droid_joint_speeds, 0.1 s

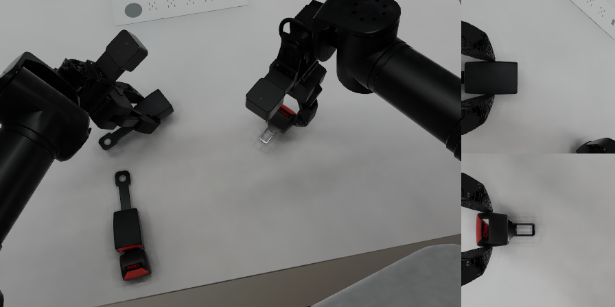R joints -61 -17 69 -46 29 -15 76, 527 -126 39, -6 7 -100, 75 67 0, 50. L joints -56 27 -66 -59 21 37 -43, 585 131 37, 21 -44 -87, -90 -44 0, 49. Camera 157 50 895, 34 -6 -94, -19 -98 0

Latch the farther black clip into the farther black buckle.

[0.00, 0.00, 0.00, -0.01, 0.00, 0.00, 0.00, 0.91, 0.00, -0.01, 0.00, 0.00, 0.00, 0.01, 0.00, 0.93]
